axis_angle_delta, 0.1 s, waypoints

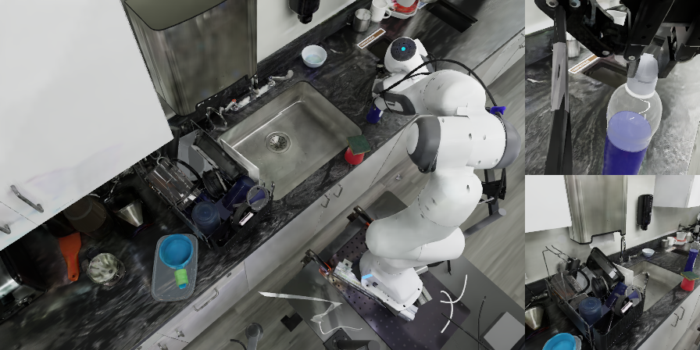R 441 -499 430, 19 -52 -83, -88 -47 9, 24. Camera 49 510 1491, 34 -31 -89, -67 -74 0

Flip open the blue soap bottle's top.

position: 0.1 0.2 0.2; rotation: -0.98 -0.19 -0.01 0.7; gripper: 0.0
